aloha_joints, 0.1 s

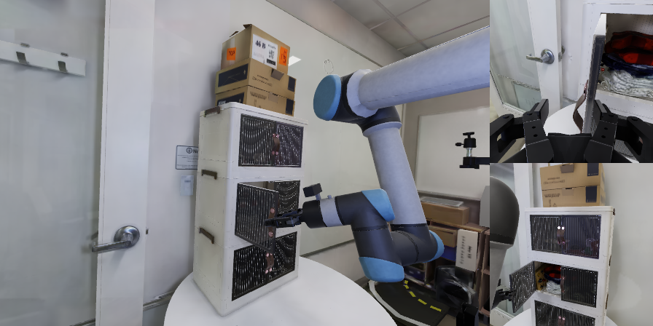R joints -191 -1 111 -265 -55 -15, 565 169 430, 84 42 -34, 45 -89 0, 55. Camera 92 558 623, 86 -50 -3, -50 -86 5
[-3.336, -0.020, 1.929, -4.618, -0.956, -0.260, 0.65]

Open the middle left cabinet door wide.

[-3.308, -0.023, 1.933, -4.617, -0.951, -0.264, 0.64]
